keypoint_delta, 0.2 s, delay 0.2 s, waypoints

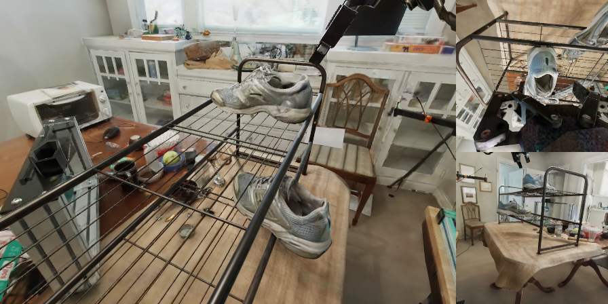R 186 81 517, -35 89 28, -41 12 -90, 88. Camera 543, 0 52 85, 100 0 0

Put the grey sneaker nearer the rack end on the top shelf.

done
